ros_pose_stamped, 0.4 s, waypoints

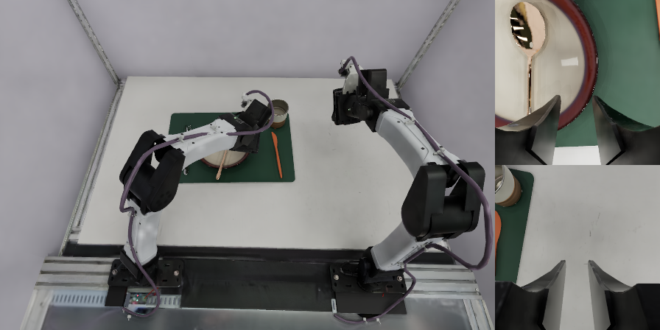R 448 -247 167, 71 16 -69, 23 -97 0, 28. L 396 42 66, 58 -1 -81, -10 -99 -7, 34. Camera -117 17 853, 49 1 -87, 2 -100 -1
right_pose: {position: {x: 0.4483, y: -0.2472, z: 0.1666}, orientation: {x: -0.913, y: -0.104, z: -0.393, w: 0.045}}
right_gripper: {position: 0.0282}
left_pose: {position: {x: 0.3961, y: 0.0419, z: 0.0659}, orientation: {x: -0.950, y: 0.058, z: -0.306, w: 0.016}}
left_gripper: {position: 0.0339}

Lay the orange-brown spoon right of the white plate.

right_pose: {position: {x: 0.4481, y: -0.2471, z: 0.1667}, orientation: {x: -0.913, y: -0.104, z: -0.392, w: 0.045}}
right_gripper: {position: 0.0283}
left_pose: {position: {x: 0.3796, y: 0.1036, z: 0.0780}, orientation: {x: -0.948, y: 0.097, z: -0.303, w: -0.026}}
left_gripper: {position: 0.0340}
